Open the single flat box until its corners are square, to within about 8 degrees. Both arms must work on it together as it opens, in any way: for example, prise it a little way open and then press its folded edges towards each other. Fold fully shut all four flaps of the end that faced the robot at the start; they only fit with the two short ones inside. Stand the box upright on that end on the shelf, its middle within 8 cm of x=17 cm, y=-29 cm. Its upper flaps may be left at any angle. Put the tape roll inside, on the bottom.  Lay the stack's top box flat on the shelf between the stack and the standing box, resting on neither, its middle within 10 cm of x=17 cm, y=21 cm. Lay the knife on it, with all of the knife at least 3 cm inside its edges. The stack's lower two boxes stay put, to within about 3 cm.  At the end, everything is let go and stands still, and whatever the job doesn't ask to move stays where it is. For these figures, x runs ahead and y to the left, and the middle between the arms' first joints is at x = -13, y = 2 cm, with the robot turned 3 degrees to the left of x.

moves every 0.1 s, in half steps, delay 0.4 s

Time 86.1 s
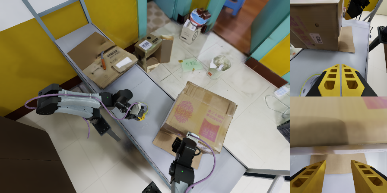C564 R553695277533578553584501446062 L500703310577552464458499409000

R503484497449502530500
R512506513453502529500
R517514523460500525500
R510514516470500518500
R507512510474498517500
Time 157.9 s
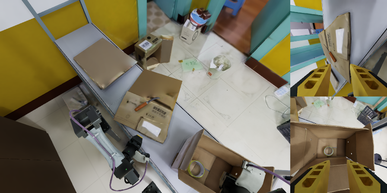C564 R579648238539585535584483448034 L493708283542562567465579450039

hold
hold
hold
hold
hold
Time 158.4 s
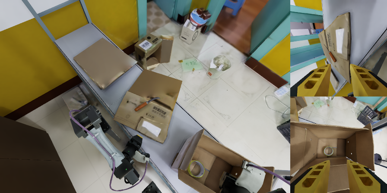C564 R579648238539585535584483448034 L493708283542562567465579450039

done
